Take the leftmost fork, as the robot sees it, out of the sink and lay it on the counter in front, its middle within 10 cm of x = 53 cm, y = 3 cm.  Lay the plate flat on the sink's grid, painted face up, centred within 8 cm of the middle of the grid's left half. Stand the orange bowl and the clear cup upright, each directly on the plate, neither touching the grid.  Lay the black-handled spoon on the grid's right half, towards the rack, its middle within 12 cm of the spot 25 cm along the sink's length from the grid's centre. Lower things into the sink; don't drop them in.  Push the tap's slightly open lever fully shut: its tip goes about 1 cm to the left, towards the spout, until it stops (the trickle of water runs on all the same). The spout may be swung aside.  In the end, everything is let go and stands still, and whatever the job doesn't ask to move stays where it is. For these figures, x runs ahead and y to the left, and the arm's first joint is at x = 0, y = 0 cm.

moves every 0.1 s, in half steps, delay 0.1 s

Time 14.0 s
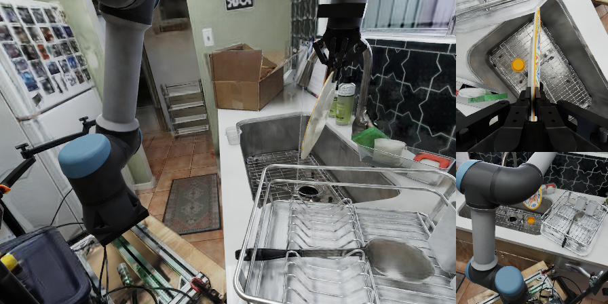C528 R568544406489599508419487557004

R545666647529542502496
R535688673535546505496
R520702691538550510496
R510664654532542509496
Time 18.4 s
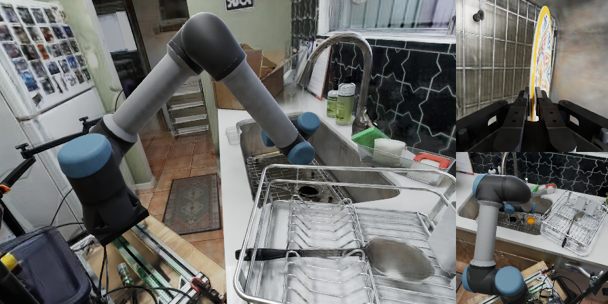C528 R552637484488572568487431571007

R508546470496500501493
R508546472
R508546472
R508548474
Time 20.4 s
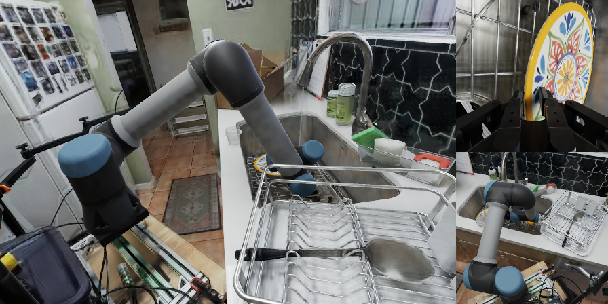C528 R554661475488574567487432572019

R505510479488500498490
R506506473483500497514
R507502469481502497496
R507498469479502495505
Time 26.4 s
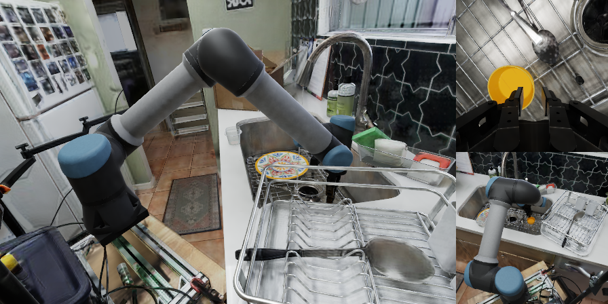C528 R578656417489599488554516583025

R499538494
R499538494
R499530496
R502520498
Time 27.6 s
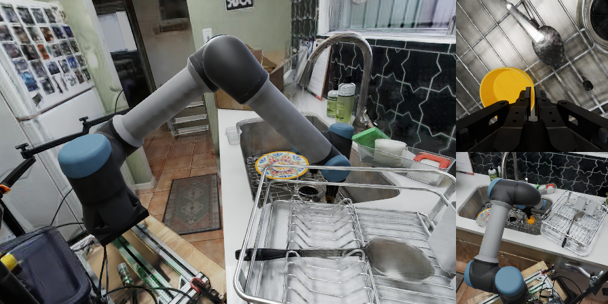C528 R578663416489599489554516583005

R500500500500500500495
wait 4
R498492500
R498482500
R497472505
R497464509
R498458512
R496456515
R497454519
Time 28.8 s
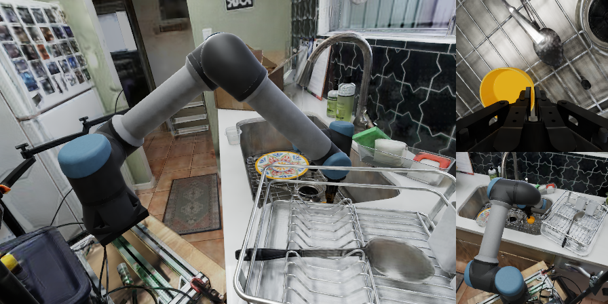C528 R577660416489599488554516583005

R495454519
R497462517
R498470514
R500478510
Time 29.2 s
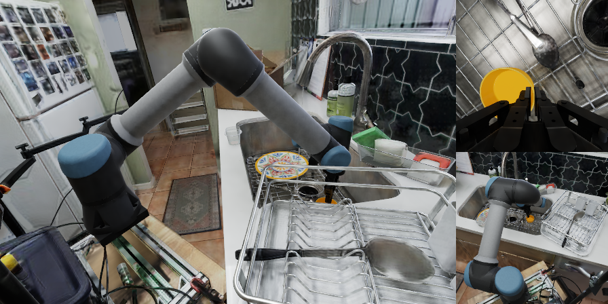C528 R577656418489599488554516583005

R499484508
R501486506
R501488506
R501490506
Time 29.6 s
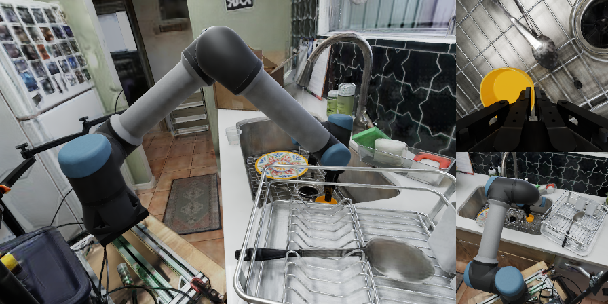C528 R577655418489599488554516583005

R501492504
R500496502
hold
hold
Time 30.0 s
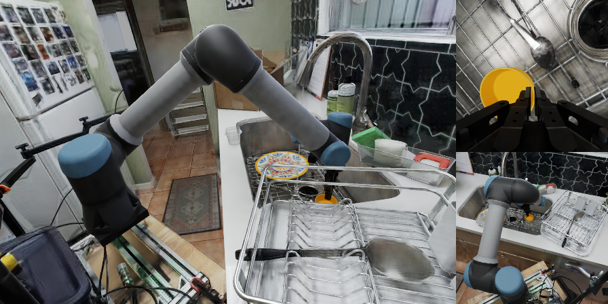C528 R577654419489599489554515583005

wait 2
R497502535500492500495
R484500628500468500495
R456498752500434500495
R458500735500438500495
R417498825498414500495
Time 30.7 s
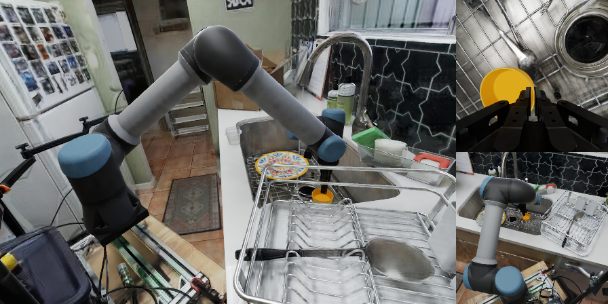C528 R575653432491599488544515588005

R428502750498434500495
R388500807498418500495
R407502733498438500495
R380502758500430500495
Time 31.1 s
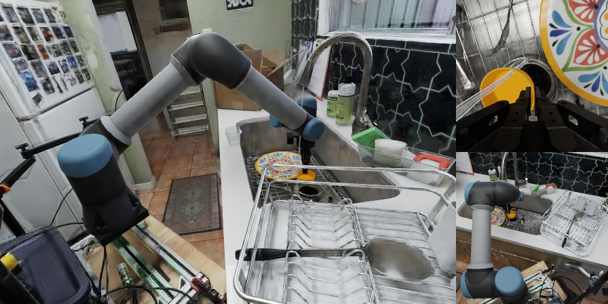C528 R566652466495599485515515598005

R406504687500448500495
R410504664500454500495
R438506609498470500495
R460506567498480500495
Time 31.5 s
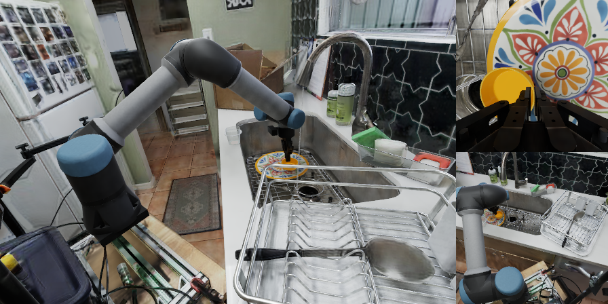C528 R554651492499599485491515598005

R477506536498490500495
R489508518
R495508507
R498508502
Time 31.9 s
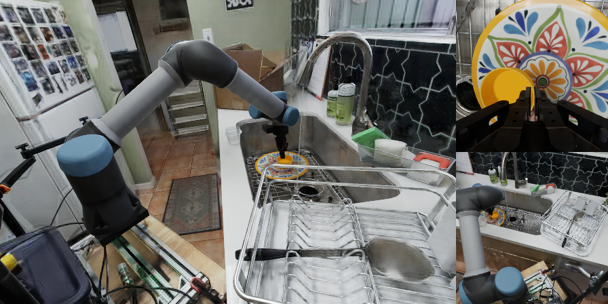C528 R550651498500599484486515598005

R500508500
R500506498
hold
hold
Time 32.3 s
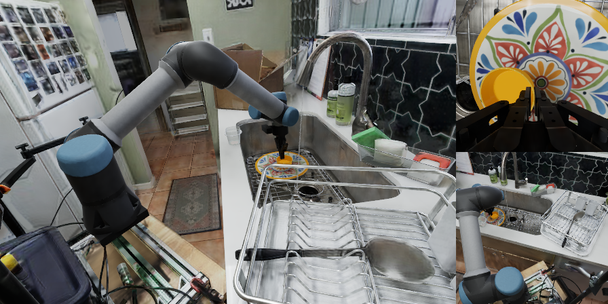C528 R550652499500599484485516598005

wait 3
R500508500
R500518498
R498528498
R498534498
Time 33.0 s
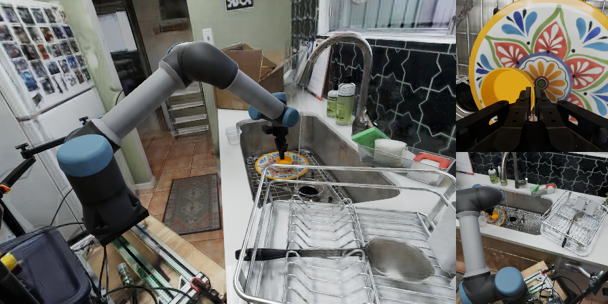C528 R550653498500599484485516598005

R498536498
R498536498
R500534498
R500532500
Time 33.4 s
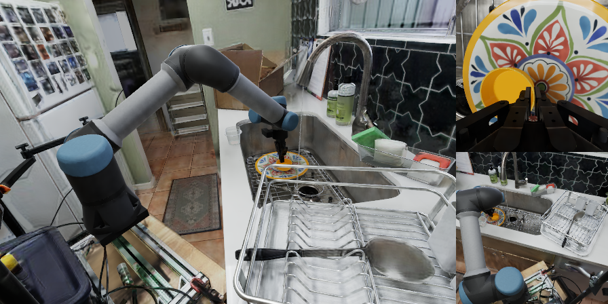C528 R550657498500599484485516598005

R500522500
R502514500
R502508500500500500517
R502504500500500500517
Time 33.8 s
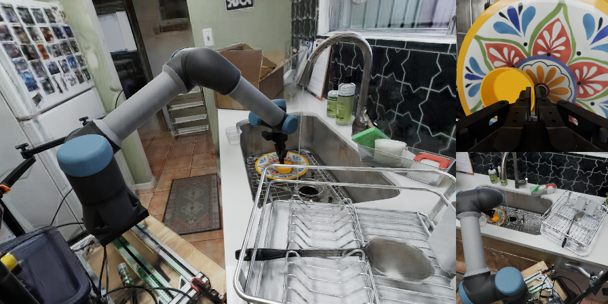C528 R549660498500599484485516598005

R502502500500500500517
R502500500500500500517
R502500500500500500507
hold
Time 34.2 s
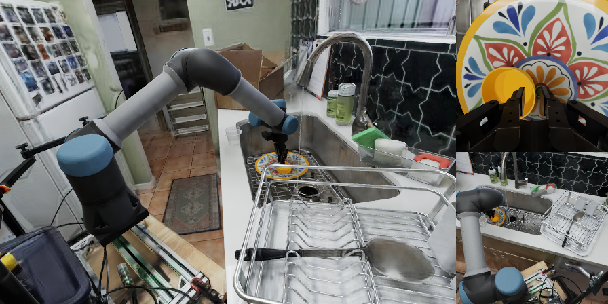C528 R550661498500599484485516598022

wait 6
R500490502
R500480502
R501470504
R501460504
R501454506502500500540
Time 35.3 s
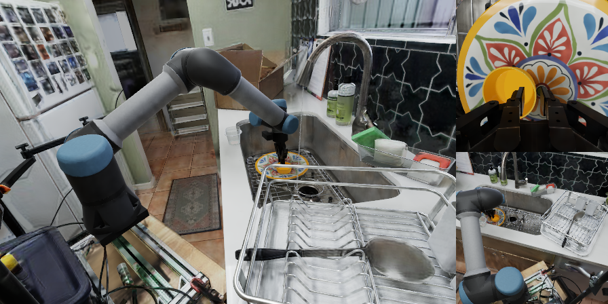C528 R550660498499599483485516597022

R501450506502500500540
R501450506502500500540
R501450506502500500540
R501460506502500498540
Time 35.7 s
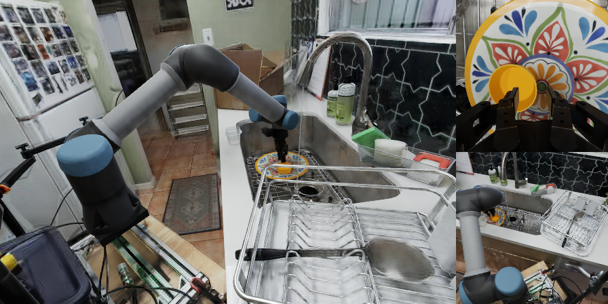C528 R550655498499599484485516598043

R499470504500500498535
R499478504500500498523
R499484504500500500522
R499488504500500500510
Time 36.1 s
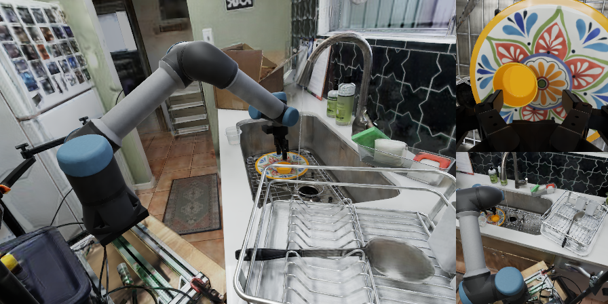C528 R550652498500599484485516598080

R499490504
R499490504
R501492506
R501494504
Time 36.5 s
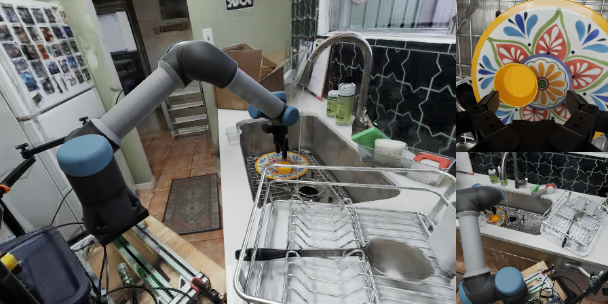C528 R550651498500599483485516598085

hold
hold
hold
hold
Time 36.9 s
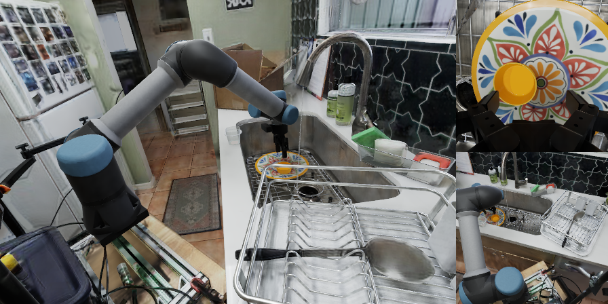C528 R550651499500599484485516598085

hold
R496490499
R483456497504500497500
R462408492505502493500
R433356484509504491500
R400308471512506486500
R366276456514508484500
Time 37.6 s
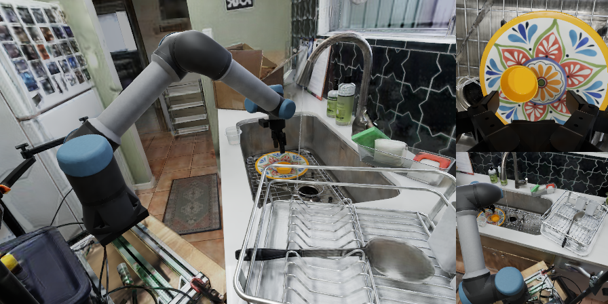C528 R546641498502599486486514598085

R385320461512506488500
R360316447512506486500
R340320432514506486500
R367362442510504488500
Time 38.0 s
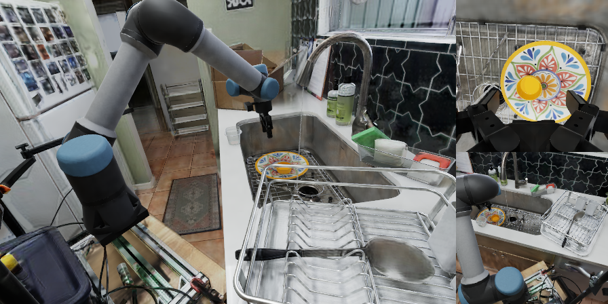C528 R532616494508599491490510599085

R347364427512506488500
R337376418512506488500
R331386413514506488500
R341406415513506490500
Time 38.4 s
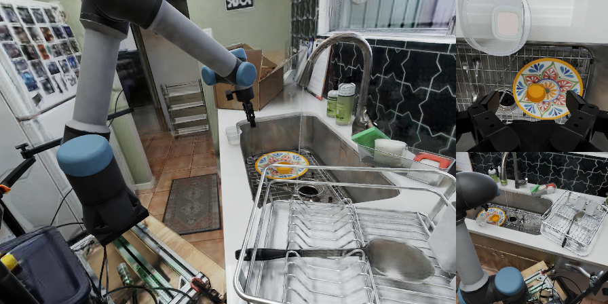C528 R514598485513599496492505600085

R372434431511504492500
R411460451507502495500
R447480470
R471492484
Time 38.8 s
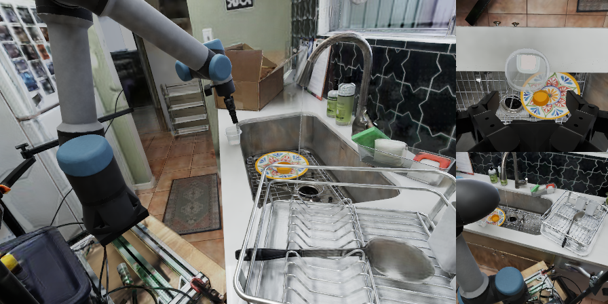C528 R498589477517599501494500600085

R485500492
R491502495
R495504497
hold
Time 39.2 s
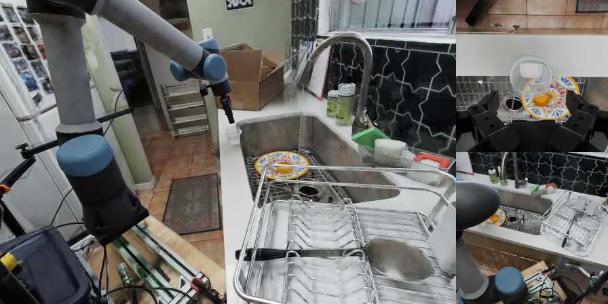C528 R495588476517598501494500600085

hold
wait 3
R500510500
R498522500
R496532501
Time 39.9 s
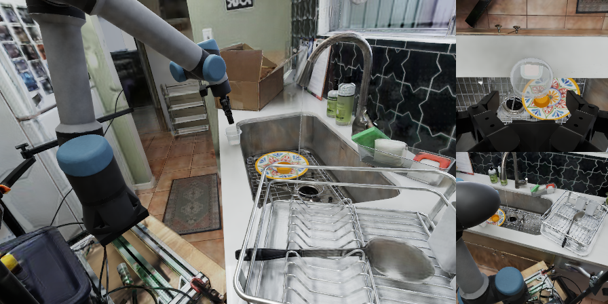C528 R495588475517598501494500600085

R494538499
R494542499
R494544499
R498544498
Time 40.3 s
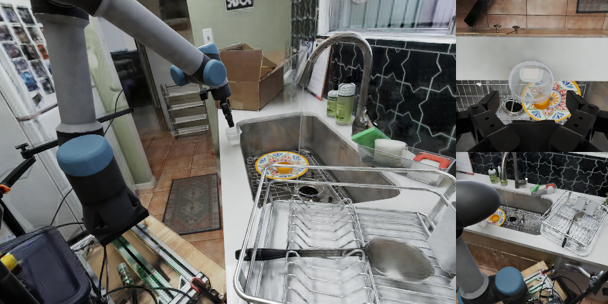C528 R495592475517598501494500600085

R500544500
R502544500
R504544499
R504544499
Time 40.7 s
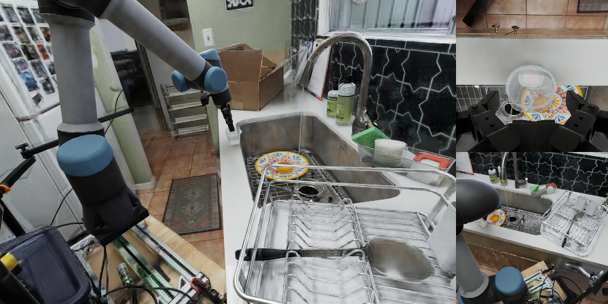C528 R495597476517598501494500600085

R504544497
R506544497
R506542497
R506534497
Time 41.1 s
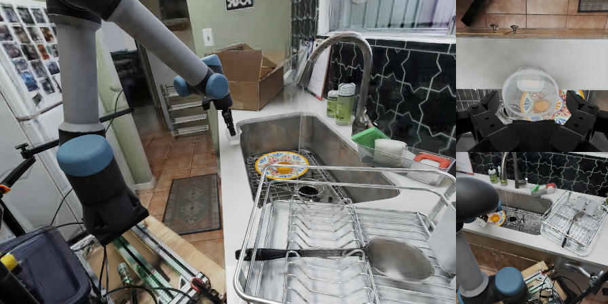C528 R495602476517598501494500600085

R504524497
R502516498
R502510498498500500460
R500506498498500500460
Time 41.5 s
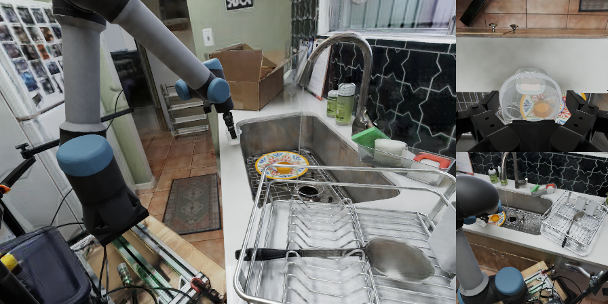C528 R496605476517598501494500600085

R500504498498500500460
hold
R500500498500500500460
R500500498500500500460
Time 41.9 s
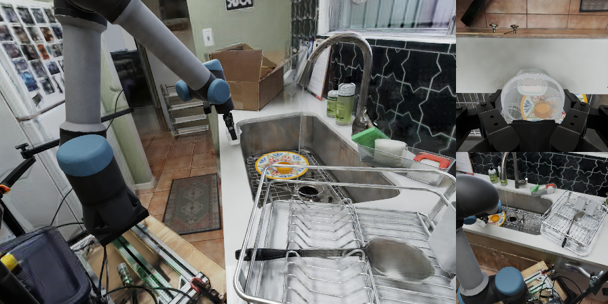C528 R496605476517598501494500600072

R500500500500500500460
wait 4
R500488500
R502476500
R502476500
R512468500
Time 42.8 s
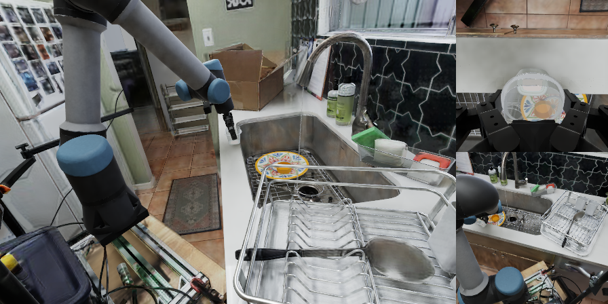C528 R496605475517599501494500600071

R520464501
R521468503
R527466504
R529464504
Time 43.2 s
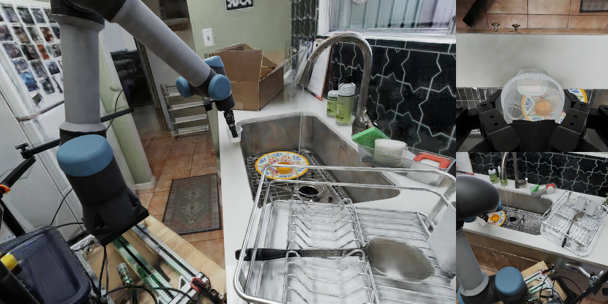C528 R497602475517599500494501600071

R527468504
R521472503
R515478504
R509484503
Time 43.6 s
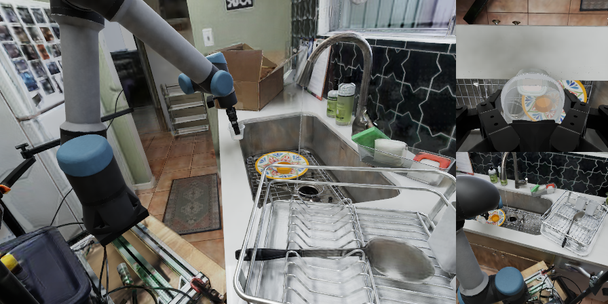C528 R500600475517599500494501600071

R507486503
R505488503
R505488503
R503490504
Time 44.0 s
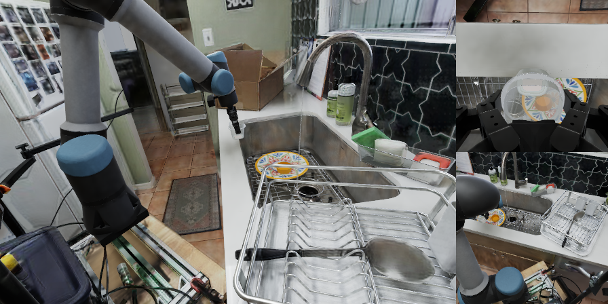C528 R500599475517599500494501600071

R502492502
R500496502
hold
hold
